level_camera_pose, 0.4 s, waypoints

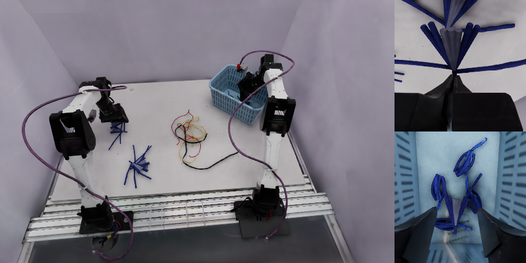R 237 767 761, -51 77 39, 61 1 79, 59. L -366 786 609, 4 100 8, -22 -7 97, 3. Camera 864, -1 82 57, 100 1 0
R559692440449577539561501579059 L408696402504600508478493597003

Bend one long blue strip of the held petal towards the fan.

R560671439435559547560502580059 L419684400518595525495475597000
